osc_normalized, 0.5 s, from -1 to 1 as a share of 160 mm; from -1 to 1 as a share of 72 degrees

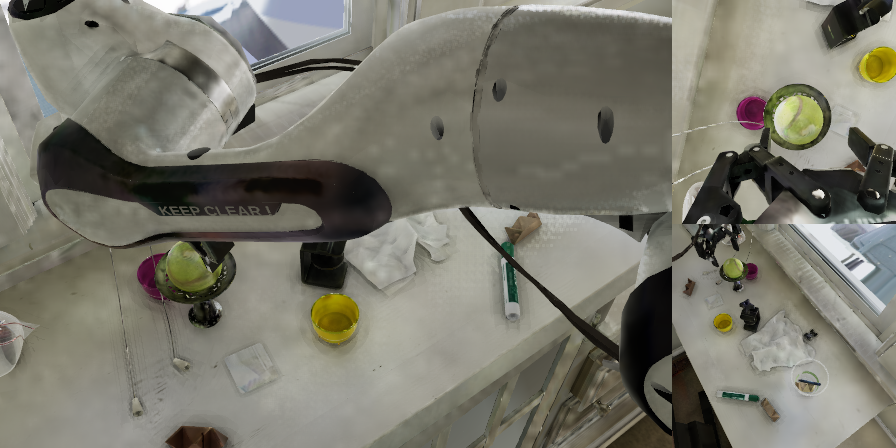R 526 311 144, 9 -15 -98, -86 -50 0, 84. Camera -6 360 744, 62 -26 -74, -39 -92 0

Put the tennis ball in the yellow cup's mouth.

[0.000, 0.001, 0.001, -0.001, 0.000, 0.005, -0.91]
